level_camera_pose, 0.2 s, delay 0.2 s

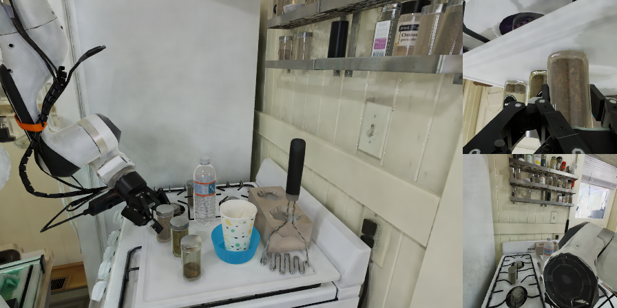R -161 402 601, 72 59 -37, 43 4 90, 42. Camera 513, 1 32 95, 100 -3 0
R460601400572559463543504590042

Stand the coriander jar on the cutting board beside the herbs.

R463600405579551466540500592002
